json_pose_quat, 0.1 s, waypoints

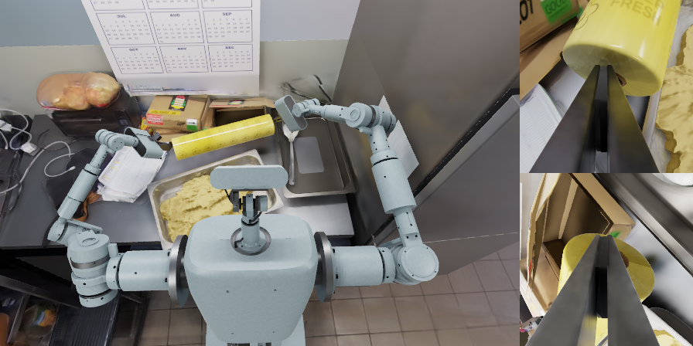R 772 -114 173, 46 42 -78, -57 -53 -62, 0. L 612 365 184, 41 -49 -77, -78 -63 -1, 0. Camera -198 -9 1271, 52 -2 -85, -2 -100 1
{"right": {"position": [0.772, -0.114, 0.173], "rotation": [0.302, -0.865, 0.377, -0.135], "gripper": 0.000}, "left": {"position": [0.612, 0.365, 0.184], "rotation": [0.143, 0.848, -0.405, 0.309], "gripper": 0.000}}

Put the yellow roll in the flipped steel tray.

{"right": {"position": [0.768, -0.127, 0.175], "rotation": [0.298, -0.863, 0.384, -0.135]}, "left": {"position": [0.606, 0.343, 0.186], "rotation": [0.141, 0.852, -0.399, 0.308]}}
